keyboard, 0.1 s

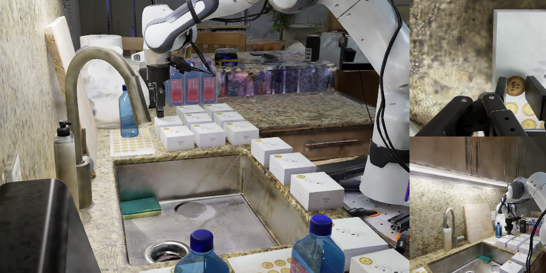R -148 397 1421, 1 100 1, 21 1 -98, 18. Camera 459, 0 32 95, 100 0 0

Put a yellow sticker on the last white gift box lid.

> x10
